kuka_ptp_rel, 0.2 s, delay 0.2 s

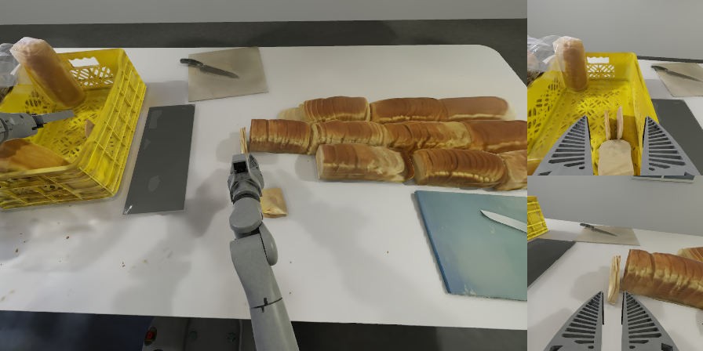R joints -49 -15 -14 -104 15 -39 -8, 675 -156 74, 87 13 -47, 18 -98 7, 32. L joints 28 49 6 -103 -79 57 39, 709 398 241, 80 10 -59, 12 -99 0, 93. Camera 226 -250 721, 51 4 -86, 3 -100 -3

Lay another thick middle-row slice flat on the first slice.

R: PTP_REL {A1 1.84, A2 1.11, A3 0.03, A4 4.12, A5 0.23, A6 2.21, A7 0.26}
R: GRIP(31.5)
L: GRIP(94.7)
